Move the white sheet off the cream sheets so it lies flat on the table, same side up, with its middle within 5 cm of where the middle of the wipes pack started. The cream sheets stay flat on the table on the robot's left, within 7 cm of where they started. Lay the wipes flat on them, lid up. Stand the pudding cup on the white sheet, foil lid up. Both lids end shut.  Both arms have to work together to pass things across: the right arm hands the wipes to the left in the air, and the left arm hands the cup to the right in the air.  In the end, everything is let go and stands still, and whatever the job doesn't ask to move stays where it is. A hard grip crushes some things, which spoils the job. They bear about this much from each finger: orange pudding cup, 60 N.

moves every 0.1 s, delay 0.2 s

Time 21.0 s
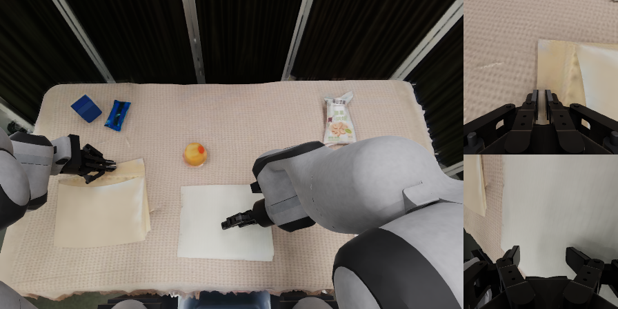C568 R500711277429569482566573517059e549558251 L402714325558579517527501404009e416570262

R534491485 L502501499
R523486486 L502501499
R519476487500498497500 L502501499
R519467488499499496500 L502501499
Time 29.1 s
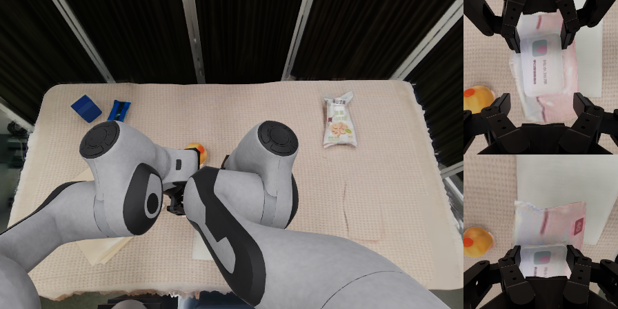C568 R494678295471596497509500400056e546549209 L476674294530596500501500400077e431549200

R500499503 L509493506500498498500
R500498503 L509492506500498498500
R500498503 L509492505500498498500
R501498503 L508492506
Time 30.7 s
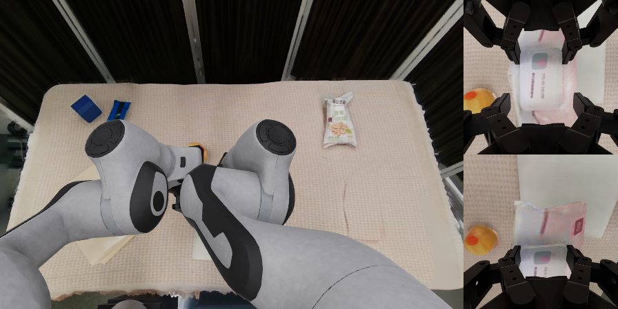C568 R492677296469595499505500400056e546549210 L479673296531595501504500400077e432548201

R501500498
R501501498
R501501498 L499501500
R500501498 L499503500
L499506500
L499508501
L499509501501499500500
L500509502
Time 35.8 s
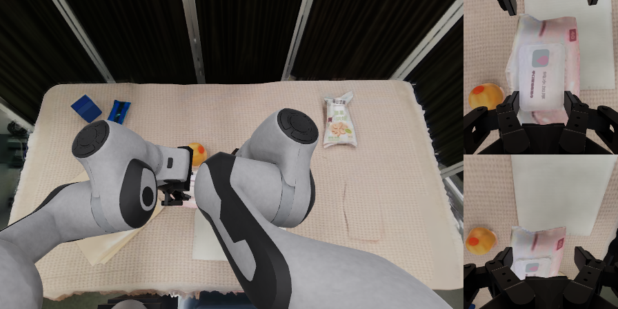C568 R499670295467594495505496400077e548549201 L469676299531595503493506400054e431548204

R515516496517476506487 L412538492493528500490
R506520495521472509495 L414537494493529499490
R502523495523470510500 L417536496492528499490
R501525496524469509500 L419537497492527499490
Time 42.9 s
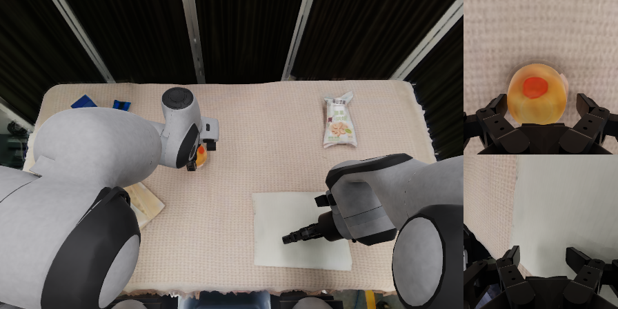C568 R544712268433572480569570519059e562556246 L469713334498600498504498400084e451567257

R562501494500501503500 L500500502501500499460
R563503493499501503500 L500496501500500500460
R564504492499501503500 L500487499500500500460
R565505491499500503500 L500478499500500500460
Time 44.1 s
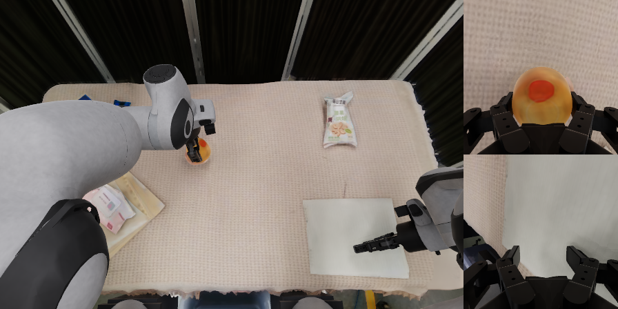C568 R595711263433572483569570519059e580562251 L474698333516598487520484403063e446562252

R490465505494508503525 L526462463469469477490
R475453512490516502525 L527461463468469477490
R452446523484526500522 L528459463468468477490
R434442530479534498514 L528458462468468477490
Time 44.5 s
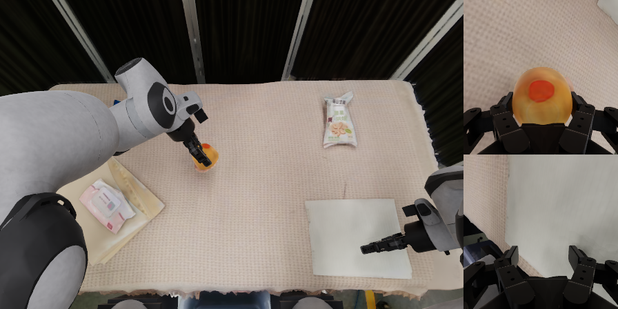C568 R597707263432571481569570515067e580561248 L481691324546584471539451422063e441561252

R419441534476539498506 L527458460467468477490
R412441536475543498500 L526458457467469476490
R410443537475544497500 L522460458470472478490
R412445537475545495500 L519462460473475481490
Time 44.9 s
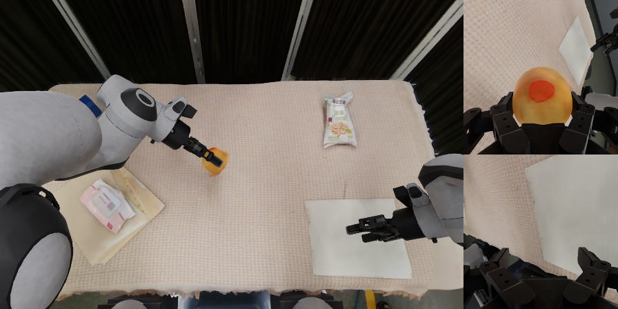C568 R581694271430570487571567479085e572553233 L490682318576558470543422455063e437561252

R414447536475546495500 L515467466478482485490
R415448536474547495500 L512470471483487489490
R419450534474546495500 L507474477488492493490
R423452532475545496500 L504478482492496496490
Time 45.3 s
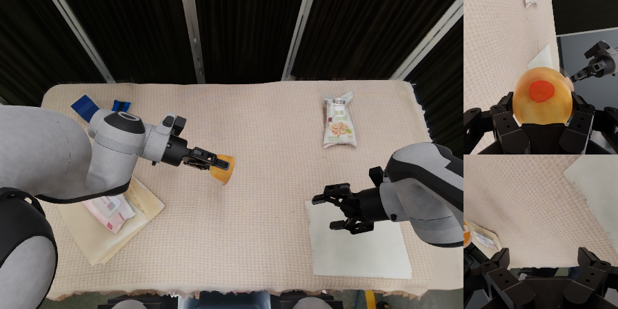C568 R555679283431572497557551436085e564549209 L496677311591536481533407484063e435559250

R424452532474545496500 L502480485494499497490
R423453533474545496500 L502481486495500498490
R428456532475542497500 L502482487495500498490
R431457533476540498500 L502483487496501498490
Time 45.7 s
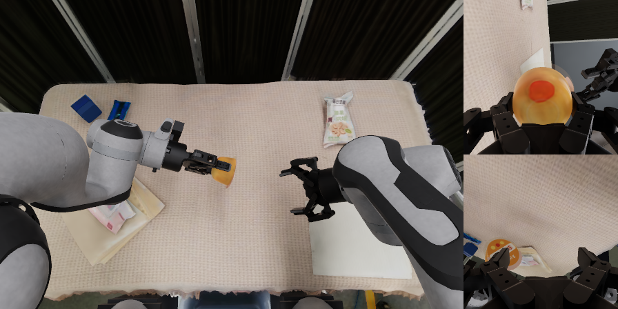C568 R534667292436577505530531410085e558551193 L497675309593532484531405490063e435558248

R446466529481532499500 L501486488497501499490
R460474524485525500500 L500490491
R478486516490516502500 L499495494
R489494511494510503500 L499499497
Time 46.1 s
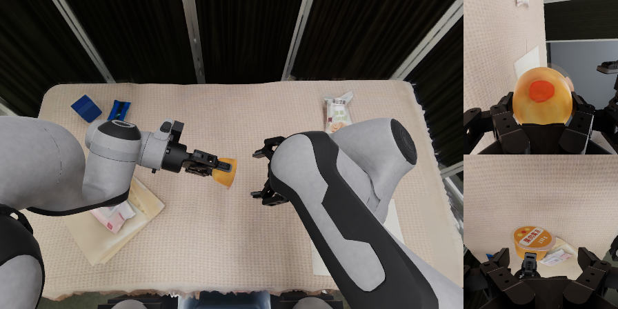C568 R512655300445583510493508401085e554552187 L497672307594530483529405493063e434557246

R496498508496506503500 L499502499
R497499507497504502500 L499503500
R497498507497504502500 L499504501
R497497507497503502500 L499503501
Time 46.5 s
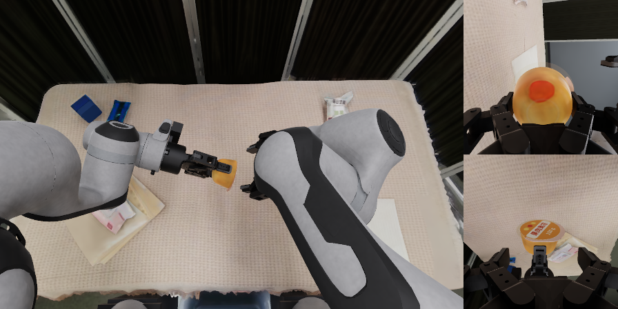C568 R508652302446583511484503401085e553552188 L497670305594530483529404494063e434556243

R497498506498502502500 L500503502
R498499504 L500503502
R500500502 L500502503
L500502503
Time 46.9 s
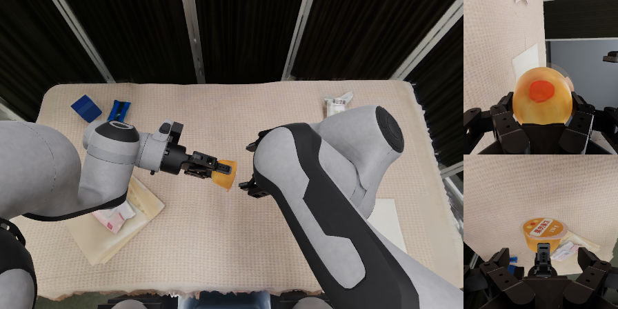C568 R507652303445583511482501402085e553552189 L497670305594530482529405494063e434556243

L500502503
R500499498 L500502503
R500499498 L500502502
R499499498 L500501502
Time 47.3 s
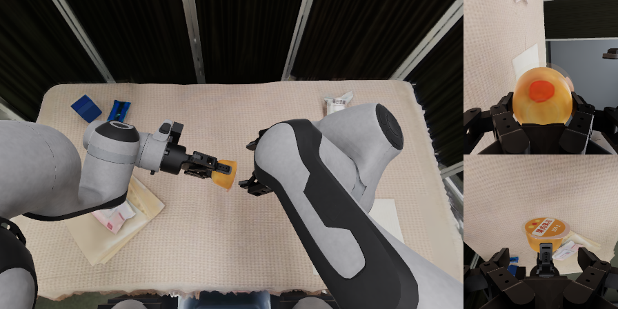C568 R507652304445583511481500402085e553551190 L497670305594530482529405494063e434556244

R499499498
R499499498
R499499498
R500499498
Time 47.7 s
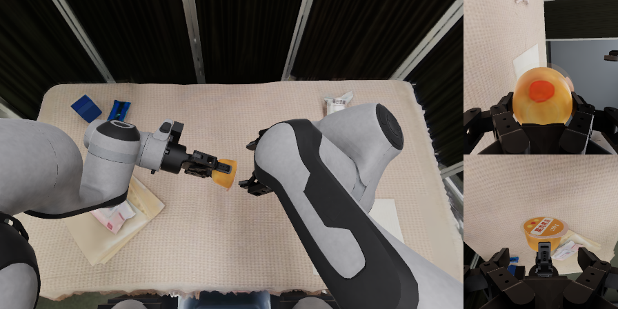C568 R507652304445583511481500402085e553551190 L497671306594530482529405494063e434556244

R500499498
R500499498
hold
hold
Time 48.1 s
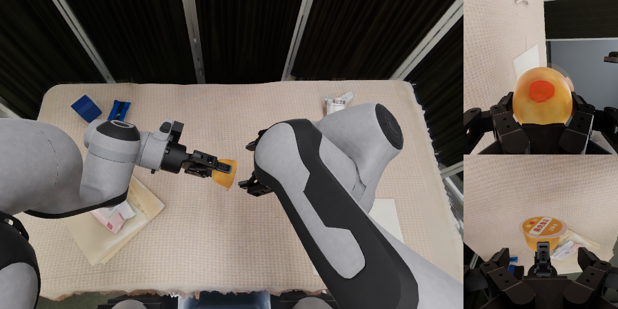C568 R507652304445583510481500402085e553551190 L497671306594530482529405494063e434556245

hold
hold
hold
hold
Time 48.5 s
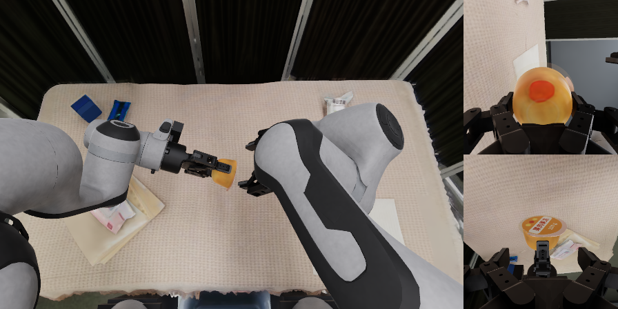C568 R507652304444582511482500402085e553551190 L497671306594530482529405494063e434556245

hold
R508505497502498500500
R514509496505495500500
R531519491511487500475
R545528487516480500475
R561537482522474501478
R571544479526470500487
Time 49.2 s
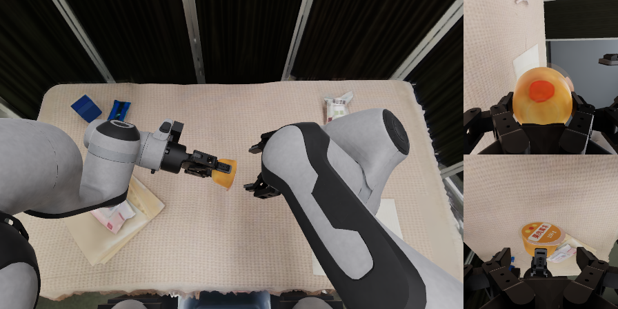C568 R512655302444582511490506401077e554551190 L497671306594530482529405494063e434556245

R576547477528467500500
R577550477529465499500
R578551477529464498500
R578553478528463498500
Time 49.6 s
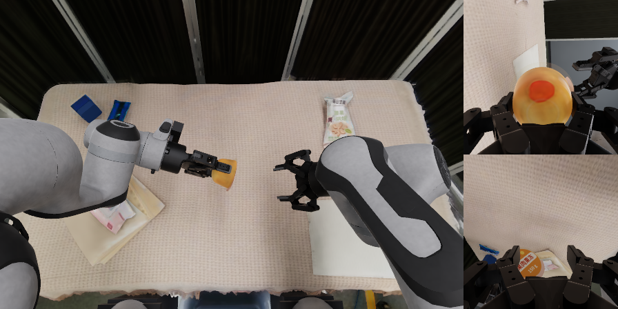C568 R532666297439578514518531407059e558551191 L497671306594530482529405494063e434556245

R579555477527462498500
R581557478527462498500
R584558479527461498500
R588560479527460497500e529512618
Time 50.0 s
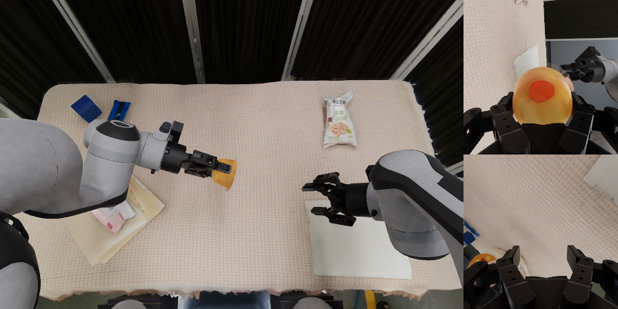C568 R553679290434573516545556431059e563549202 L497671306594530482529405494063e434556245

R586562479524462497500e531522622
R582564479522463497500e534533620
R565560482516470497500
R549555486510477498500
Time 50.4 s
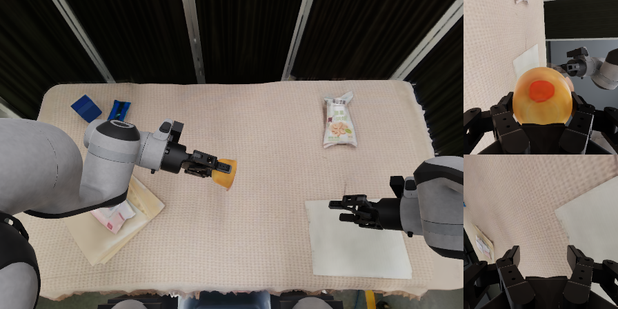C568 R572689285430570516562570464059e568549221 L497671306594530482529405494063e434556245

R529544493505485499500
R516533499502490499500
R509525502500494500500
R506519502499496500500
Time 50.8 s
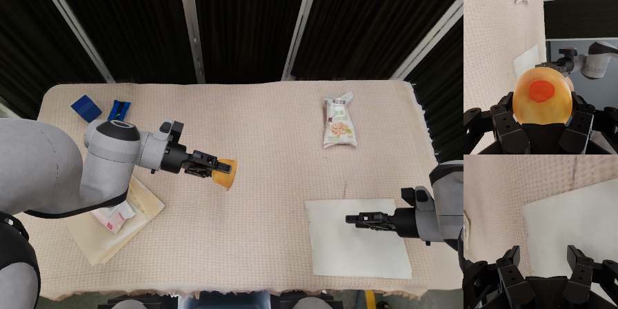C568 R588704280428569509569572492059e576558245 L497671306594530482529405494063e434556245

R506517501
R507517500
R507515500
R507514500
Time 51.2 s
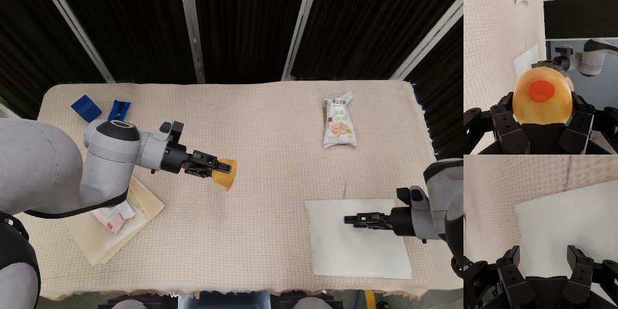C568 R588708281428569507569573494059e578561251 L497671306594530482529405494063e434556245

R507512500
R506510500
R506509500
R506509500
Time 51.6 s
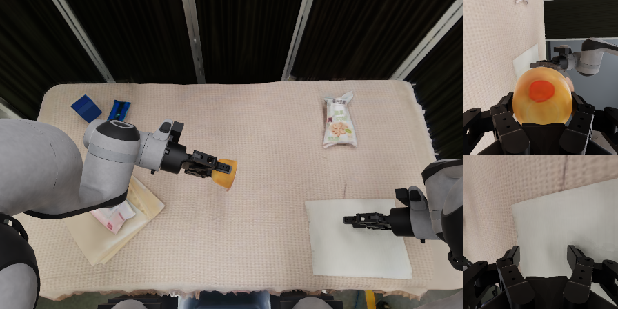C568 R588709281428569507568573494059e578562252 L497671306594530482529405494063e434556244

R505508500
R504507499
R504506499
R504504499
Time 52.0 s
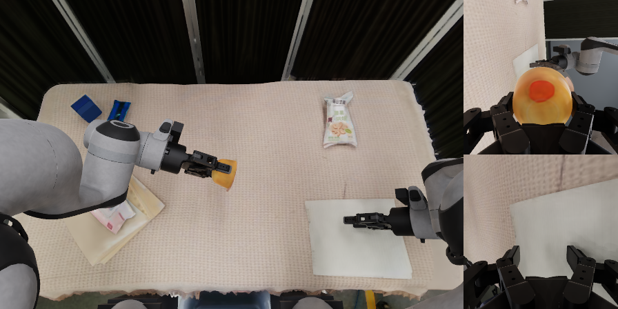C568 R589710281427568506568573494059e579563254 L497671306594530482529405494063e434556244

R503503499
R502501499
hold
hold
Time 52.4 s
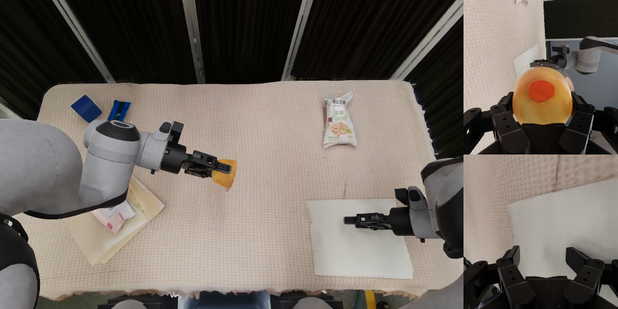C568 R590711281428569506568573494059e579564255 L497671306594530482529405494063e434556244

hold
R502500499
R504500499
R510500498
R516500498
R523500497
R528501495
R527500494
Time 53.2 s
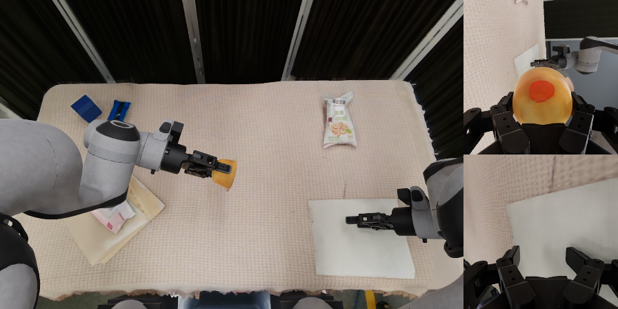C568 R592711281428569507569572494059e580564255 L497671306594530482529405494063e434556244

R523499494
R514491495
R506483495
R492470499496501502525
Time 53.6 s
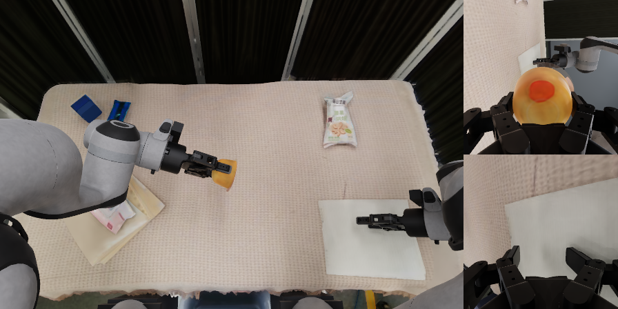C568 R600712281430571508570571494059e582566256 L497671306594530482529405494063e434556244

R481458502494505502525
R459448508487514502522
R438441513483521502514
R417438517478527502506
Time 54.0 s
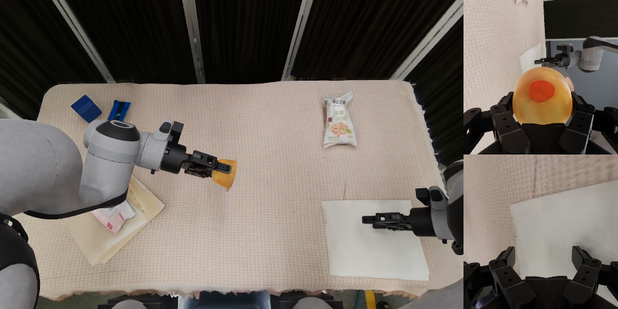C568 R601707281430571507570570490075e580563252 L497671306594530482529405494063e434556244

R406438518476531501500
R400438517475534501500
R398439515474535501500
R400440513474536500500
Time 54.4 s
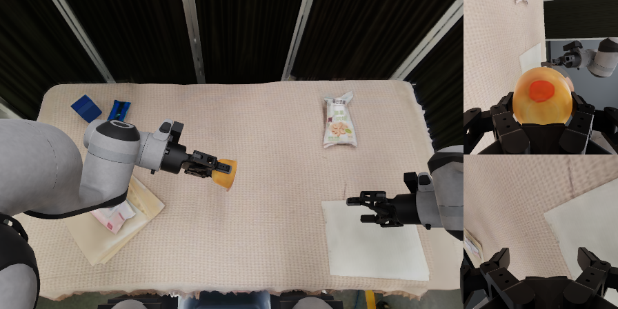C568 R583694288432572509563565457085e571553234 L497671306594530482529405494063e434556244

R402442512473536500500
R402443513472539500500
R400443515471541500500
R402446514470541500500
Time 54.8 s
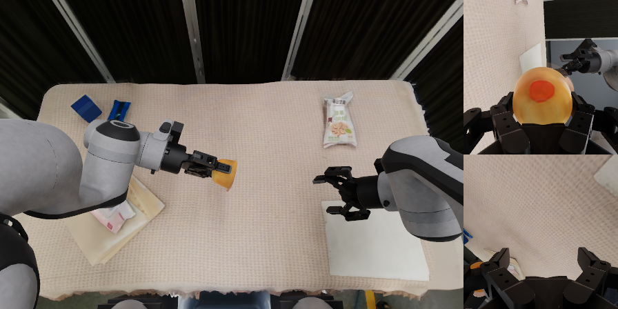C568 R555678295435575511543548424085e564549208 L497671306594530482529405494063e434556244

R404447514470540499500e479510453
R412452513472538499500e481508467
R419455514474535499500
R439464511480528500500
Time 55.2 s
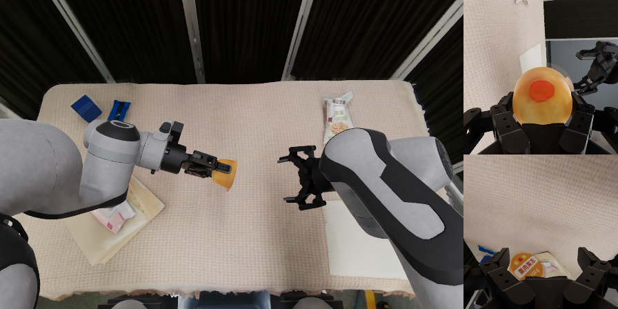C568 R528663300440579512512523404085e558550193 L497671306594530482529405494063e434556244

R457474508485521500500
R478486504490514501500
R490494501494509501500
R496498499496505500500
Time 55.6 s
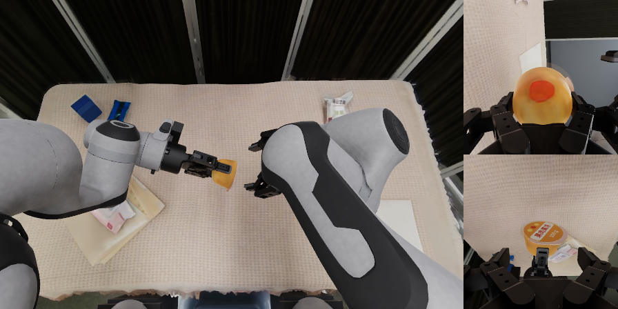C568 R509653304444582511487505401085e554551190 L497671306594530482529405494063e434556244

R497500498497503500500
R497499498498503500500
R497499498498502500500
R497498498
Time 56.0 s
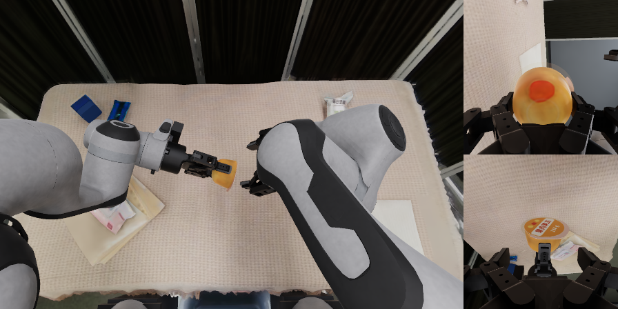C568 R508652304444582511483502401085e553551190 L497671306594530482529405494063e434556244

R497499498
R498499498
R499499498
R500499498
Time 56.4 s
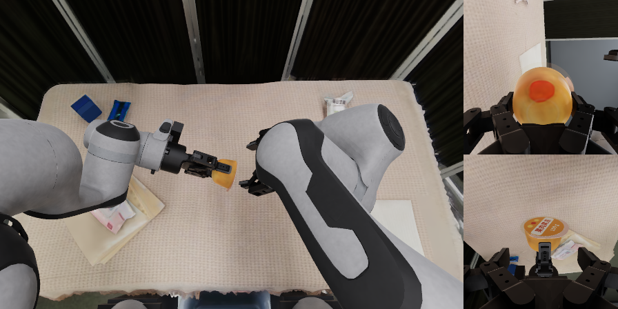C568 R508652304444582511481501402085e553551190 L497671306594530482529405494063e434556244

hold
hold
hold
hold
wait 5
